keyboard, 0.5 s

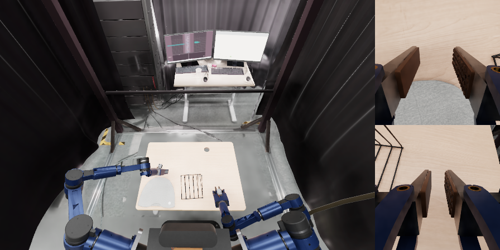R 181 1179 451, 1 66 75, 99 -11 9, 15. L -214 1225 617, 19 85 48, 97 -10 -21, 37. Camera 1304, -2 75 67, 100 2 0

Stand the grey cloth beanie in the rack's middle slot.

L> a39 f22 w2 k14 q40 l8
